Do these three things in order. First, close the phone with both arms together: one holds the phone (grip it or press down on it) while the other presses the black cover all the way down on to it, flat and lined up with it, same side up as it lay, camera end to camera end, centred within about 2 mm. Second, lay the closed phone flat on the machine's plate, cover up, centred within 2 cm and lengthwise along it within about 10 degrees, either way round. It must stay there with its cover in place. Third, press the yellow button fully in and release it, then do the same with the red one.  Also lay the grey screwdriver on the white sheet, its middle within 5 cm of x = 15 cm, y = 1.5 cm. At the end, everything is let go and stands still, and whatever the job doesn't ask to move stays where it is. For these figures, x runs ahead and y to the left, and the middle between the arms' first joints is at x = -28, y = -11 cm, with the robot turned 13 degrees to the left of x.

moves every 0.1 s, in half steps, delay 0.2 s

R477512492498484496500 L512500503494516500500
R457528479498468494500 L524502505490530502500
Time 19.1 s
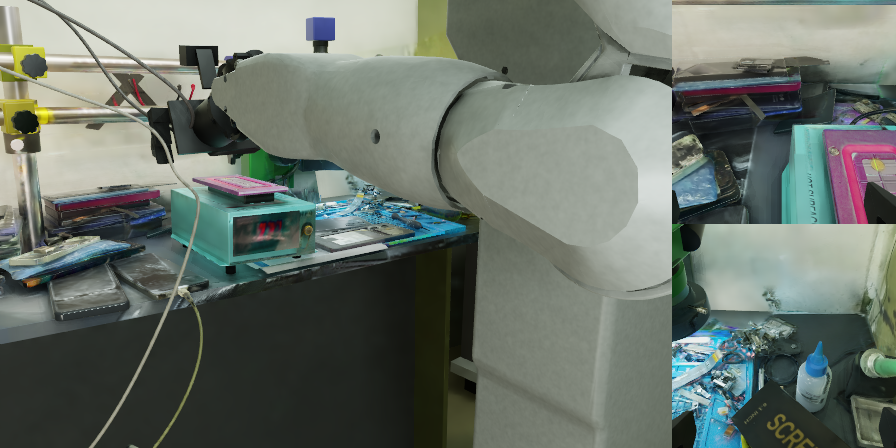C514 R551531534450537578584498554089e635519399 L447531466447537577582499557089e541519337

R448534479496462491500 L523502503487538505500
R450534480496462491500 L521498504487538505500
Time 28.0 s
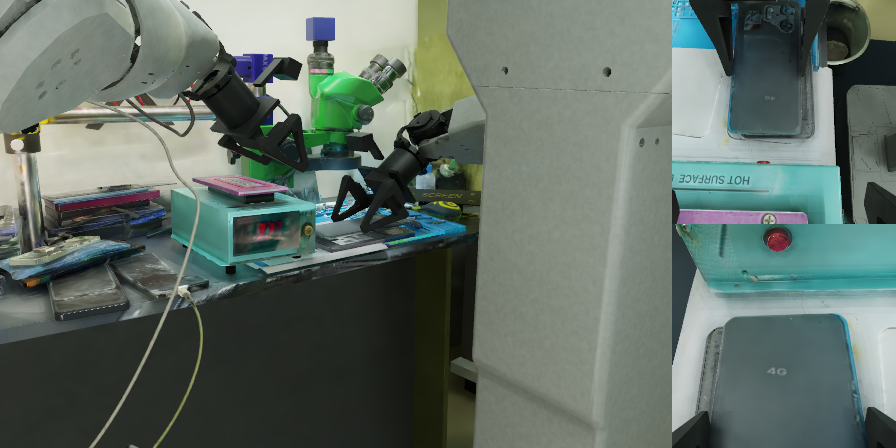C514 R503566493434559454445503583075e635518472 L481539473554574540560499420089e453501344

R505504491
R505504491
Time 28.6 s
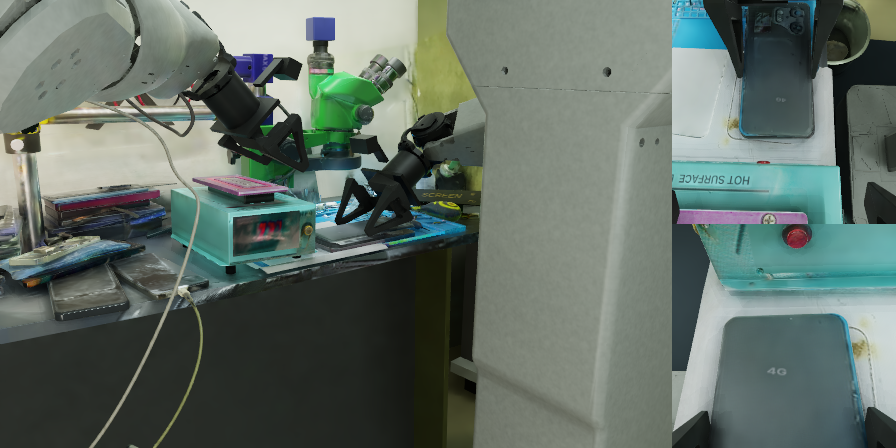C514 R504566491434559454445503583075e637518470 L481539473554574540560499420089e453501344

hold
R500502500500502500514 L512506508498500501484
R500502500500502500505 L525512518499502503484
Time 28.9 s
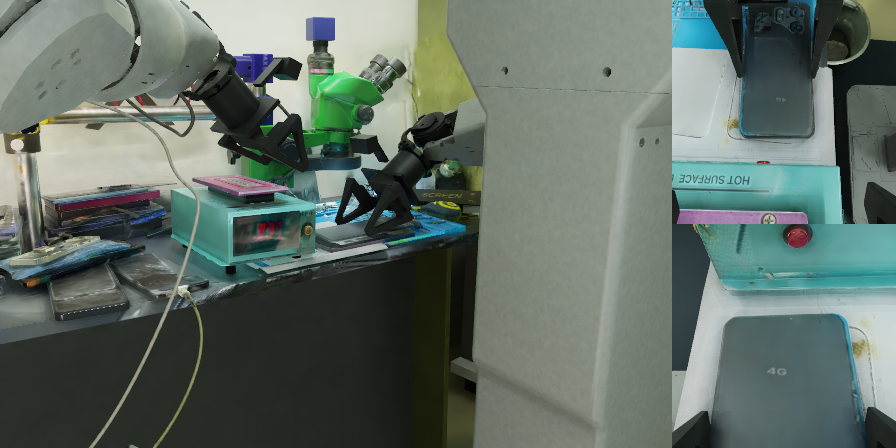C514 R504566491434559454445503583075e637518470 L481539473554574540560499420089e453501344

R499500498500500500512 L530514524499502503474
R500500500500500500507 L531508528499502503483
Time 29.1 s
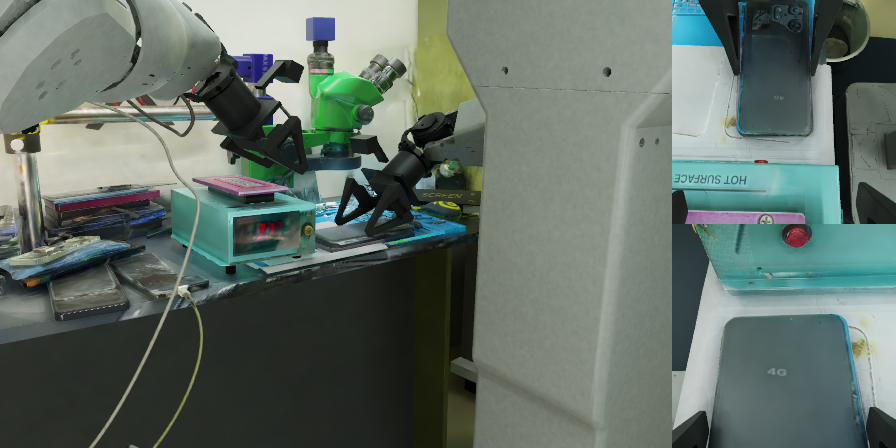C514 R504566491433559454445502583079e637518470 L482541473553575538559499419077e453501344

R503500503502500499506 L529510527499500503474
R507500506 L529510527499500503484
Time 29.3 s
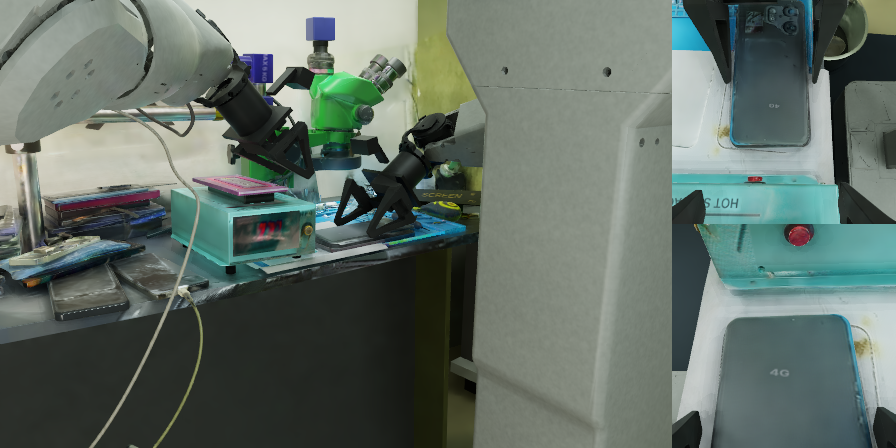C514 R504567491433559454445503583087e637518470 L486543475553577537558499419053e454504347

R526502520504498494500 L529512527499502503474
R541506530508498488500 L529512527499502503484
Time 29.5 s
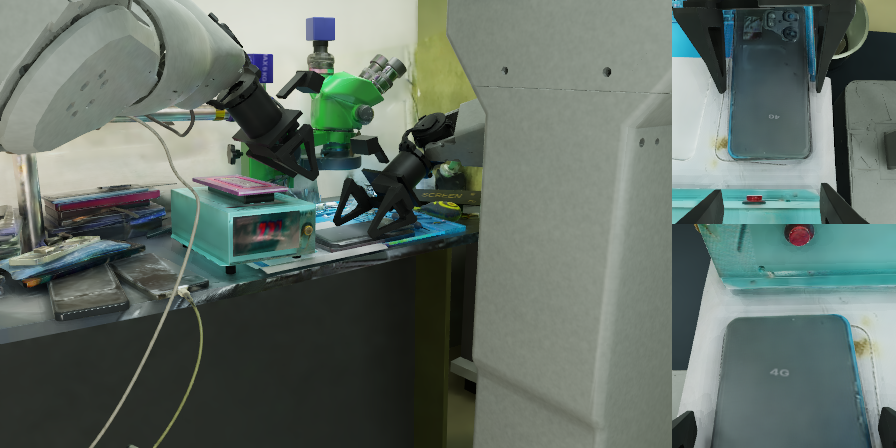C514 R504566491434559455445502583088e637518470 L488544477552577536558499419041e455505349

R551508539509498485500 L527510528499500503478
R551506539510496487500 L528512525499500503488
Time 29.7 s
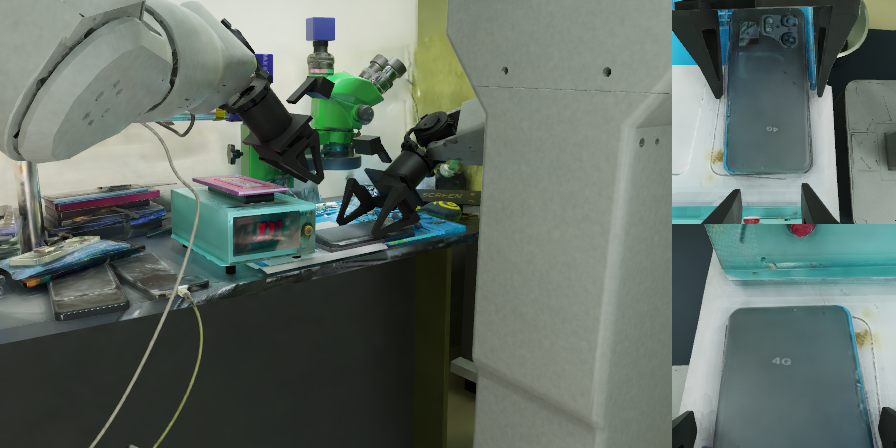C514 R508568493436563455444503583088e640517472 L492546479552578535557499418019e456507353

R543504536509496490500 L534520529500500500490
R537506532507498491500 L537524532
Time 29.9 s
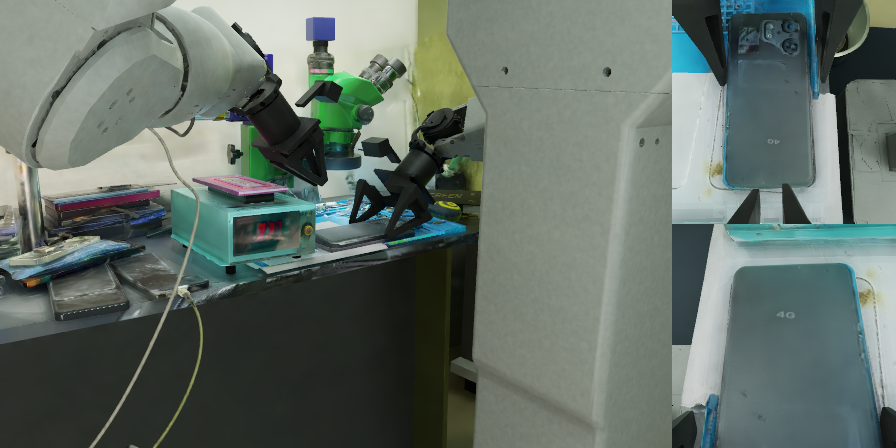C514 R512568495439566456444503583088e642515473 L494548481551579534557499418006e457508355

R527508523504500494500 L540530533
R520506516 L541530530
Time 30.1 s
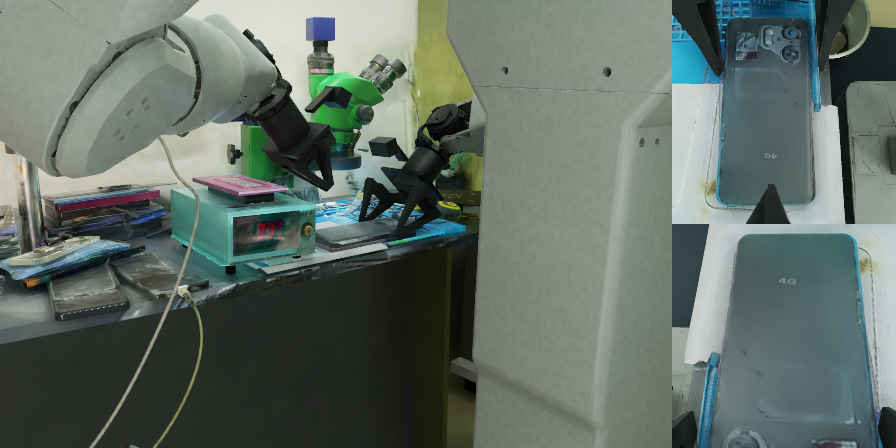C514 R516569499442569457443502582088e644514475 L497550483551579534557499418000e459510357

R512506508 L539532531
R509504505 L537532532
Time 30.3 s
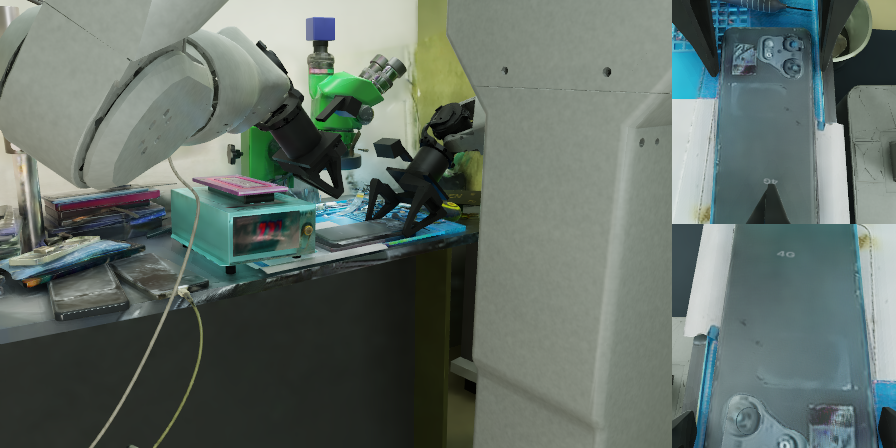C514 R518569500443571458443502582088e645513476 L501554486551579534557499418000e462512360

R503504503500500500491 L531528526
R503502501500500500491 L524524520
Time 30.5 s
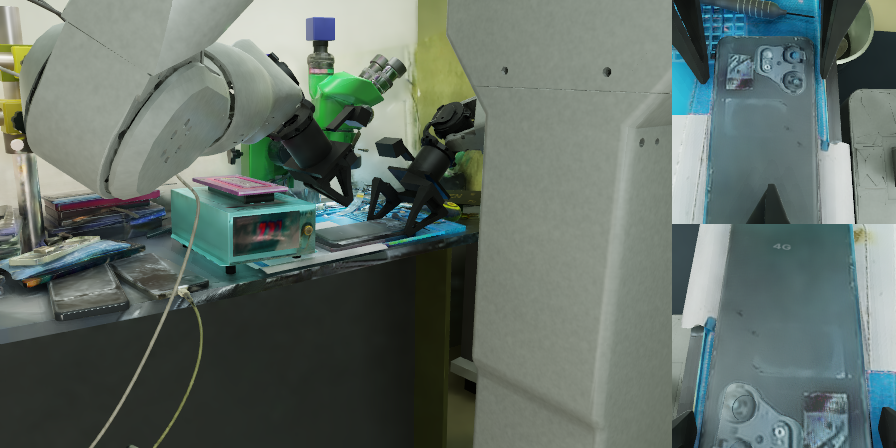C514 R519569501443571459443502582088e646512477 L504557488551579534557498418000e464514363

R503502501499500498478 L510520513
R501502502500500500482 L501518508
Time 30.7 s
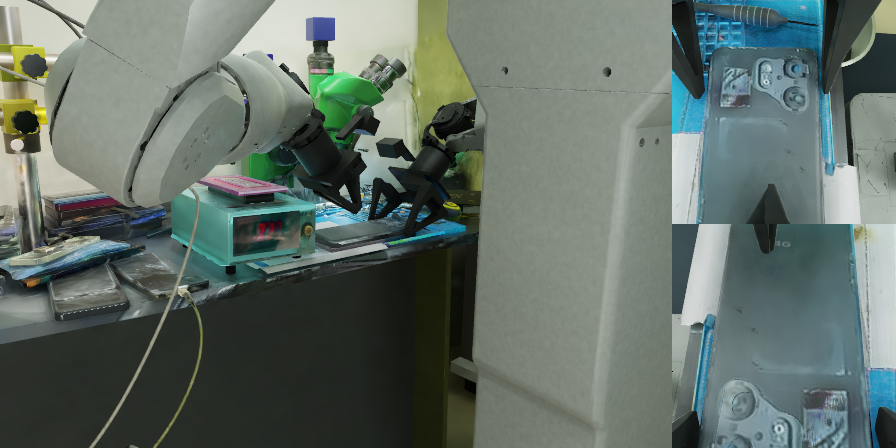C514 R519569502443571459443502582080e646512477 L508561491551579534557498418000e467516365

R501500502500500500483 L500516504
R503502501500500500483 L499518503
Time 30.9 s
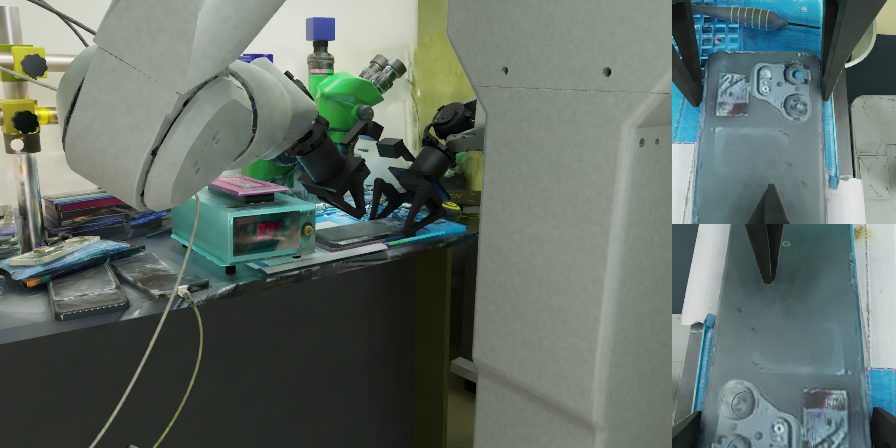C514 R519569502443571458443502582080e646512477 L508563491551579534557498418000e468516366

L503512501
L503504503
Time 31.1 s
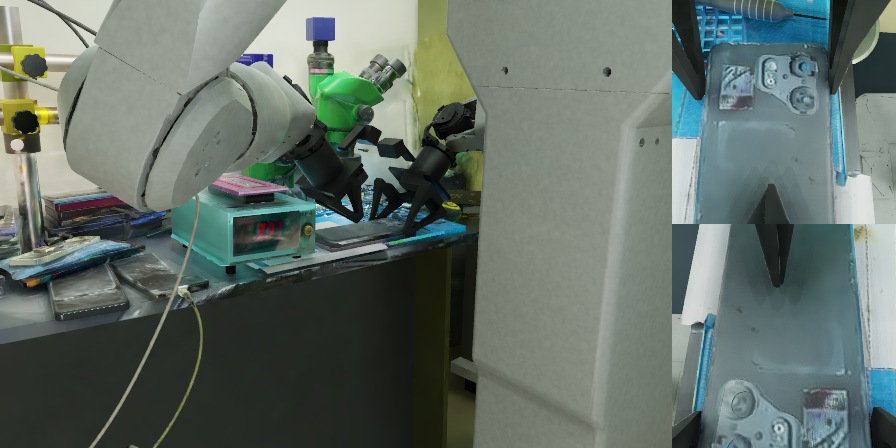C514 R519569502443571458443502582080e646512477 L508564492551579534557499418000e468516366

L503498503
hold
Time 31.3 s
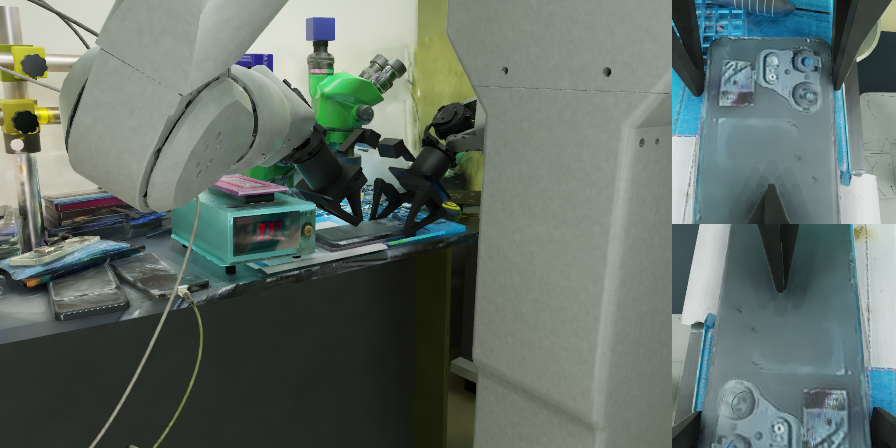C514 R519569502443571458442502582080e646512477 L507565492551579534557499418000e468517366

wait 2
L501508502
L501516502
L500516500
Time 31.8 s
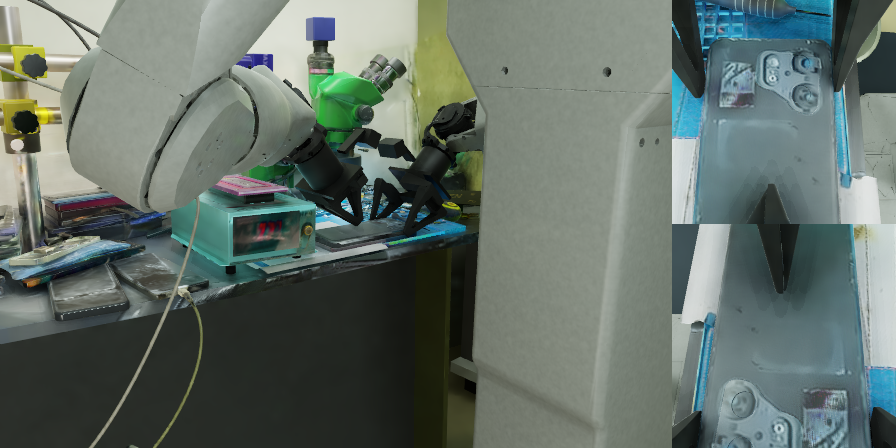C514 R519569502443571458442502582080e646512477 L508565492551579535557499418000e468517366

L502512499
L502512499
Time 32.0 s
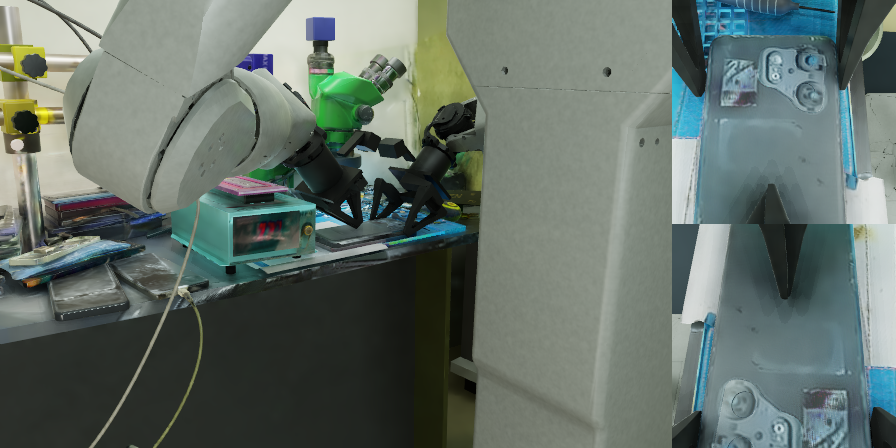C514 R519569502443571458442502582080e646512477 L507567492551579535557499418000e469517366

L501514497
L500518496
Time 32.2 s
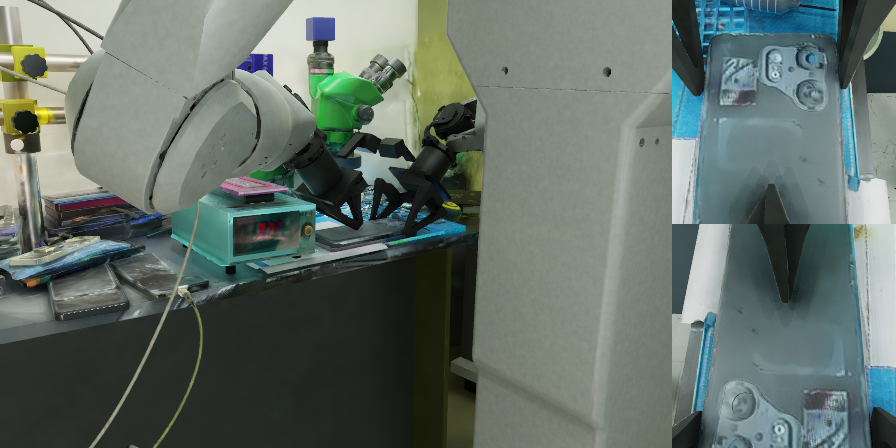C514 R519569502443571458442502582080e646512477 L508567493551579535557500418000e469517366

L500520496
L500520496
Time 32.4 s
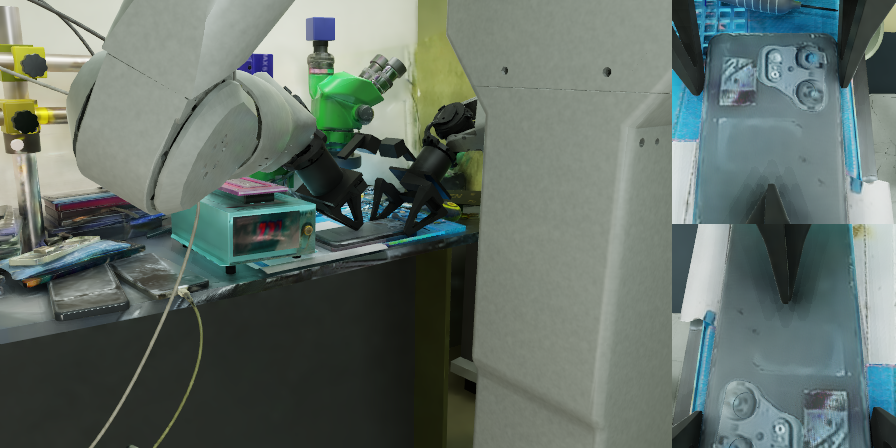C514 R519569502443571458443502582080e646512477 L508568493551578535557500418000e469517366

L500516496
L501514493
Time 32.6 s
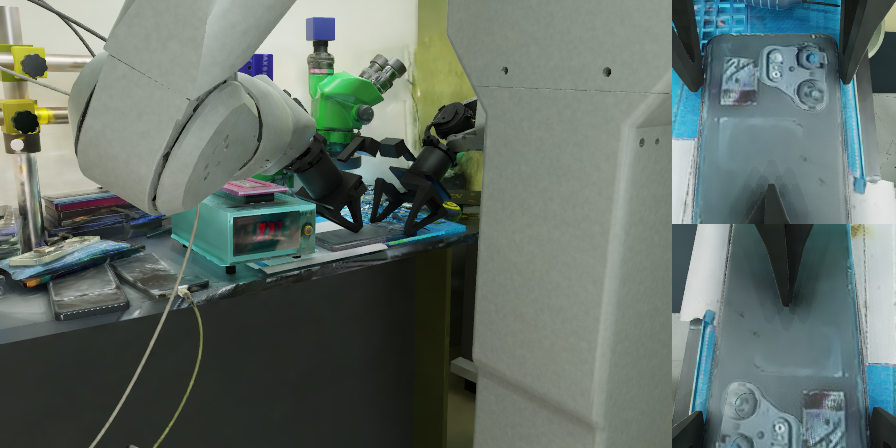C514 R520569502443571459443502582080e646512477 L508568493551578535557500418000e470517366

L501514493
L500514494
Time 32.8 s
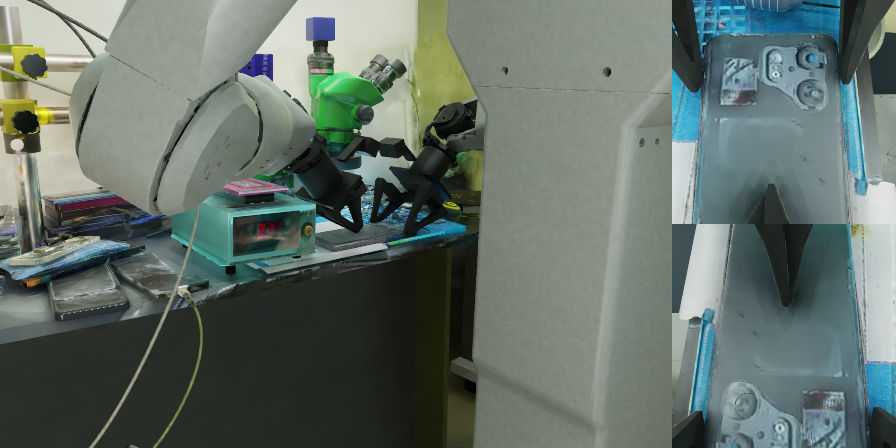C514 R520569502443571459443502582080e646512477 L508568493551578536557500418000e470517367

L501514493
L501514493
L500514494
L500514494
R499500498500500500514 L502500495498500501514
L502484495498500501505
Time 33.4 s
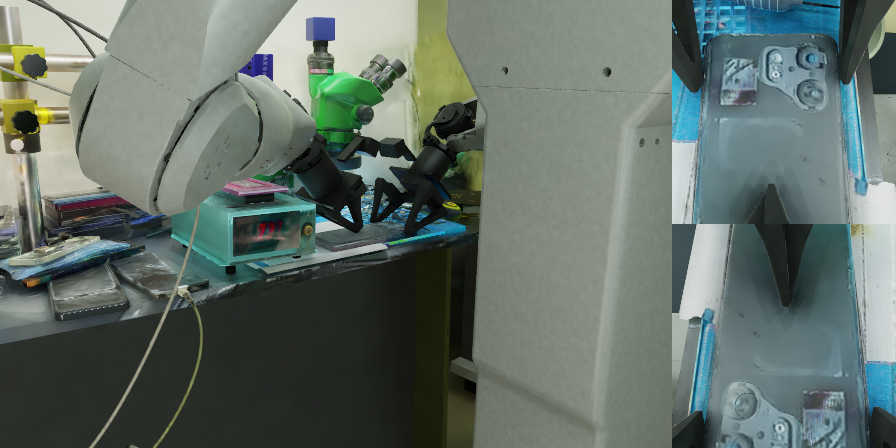C514 R520569502443571459443502582080e646512477 L508568493551578536557500418000e470517367

R499500498499500498509 L503484497500500500518
L503490501502500499512
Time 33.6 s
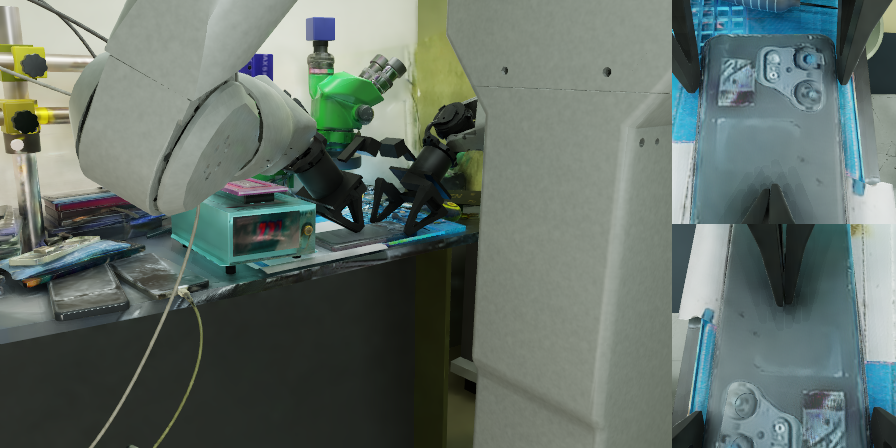C514 R520570502443571459443502582084e646512477 L508568493551578535557500418004e470517367

R502488506 L503496503504500498528
R507480506 L504498500504500498520
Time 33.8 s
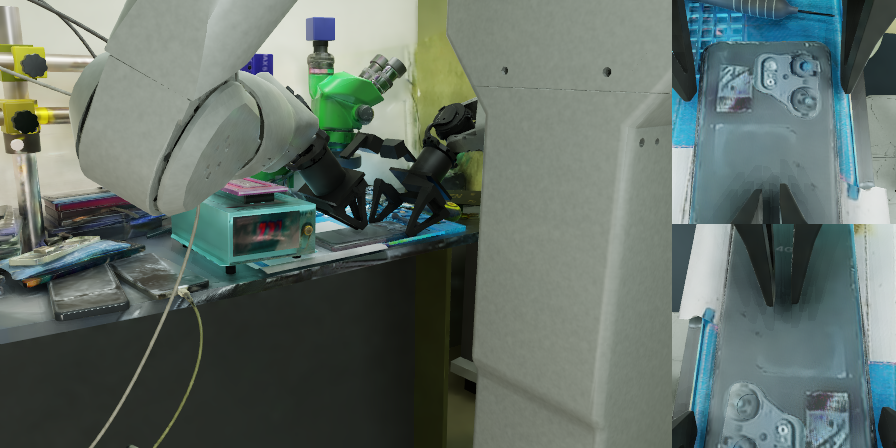C514 R520570502443571459443502582088e646512477 L509567493551578535557500418017e470517367

R515466509500504500500 L504498500504500498529
R520456517501508502500 L505496502503500497520
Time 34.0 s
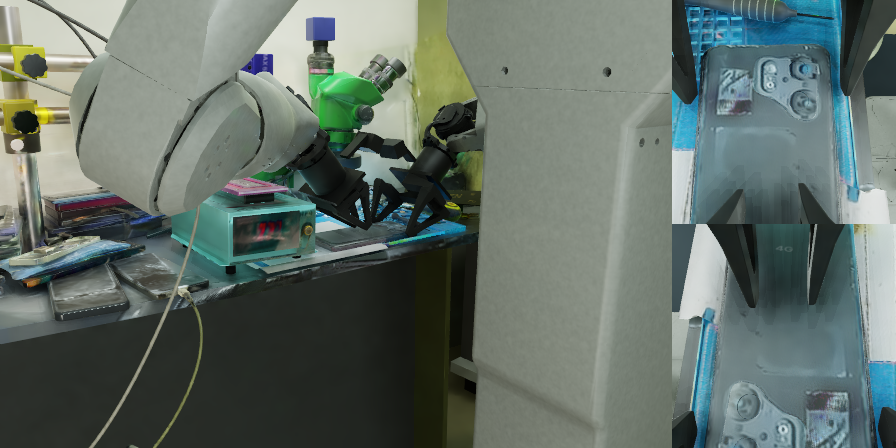C514 R520569502444571458442502582088e647512477 L509567493551578536557501418035e470517366

R525466518500522500500 L506496504503500497529
R523480514502536499500 L506496504506498498520
